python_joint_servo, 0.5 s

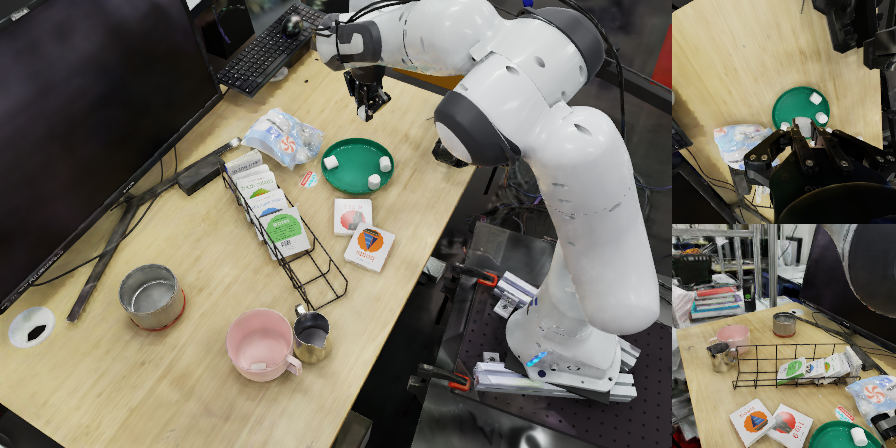R joints 16 30 -55 -111 31 124 -117, 506 -342 159, 0 0 -100, -88 48 0, 23. Camera 234 560 1030, 21 -54 -82, -93 -36 1
arm.servo_j([0.279, 0.521, -0.963, -1.931, 0.548, 2.172, -2.033])
arm.gripper.move(0.023)

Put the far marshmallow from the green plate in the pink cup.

arm.servo_j([0.508, 0.468, -0.935, -1.983, 0.492, 2.210, -1.758])
arm.gripper.move(0.022)
